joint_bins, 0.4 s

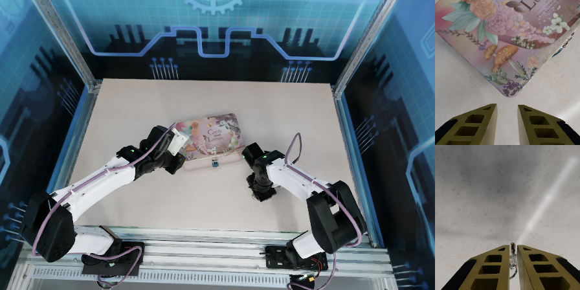R joints 29 89 51 -53 0 93, 210 -183 42, -1 0 -100, -89 -45 1, 6. L joints -33 81 55 -30 1 0, 301 105 130, 46 -31 -83, -56 -83 0, 19. Camera -121 -44 965, 50 1 -87, 3 -100 0

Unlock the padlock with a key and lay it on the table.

132 137 170 94 125 117 0 102 97 90 171 110 110 51
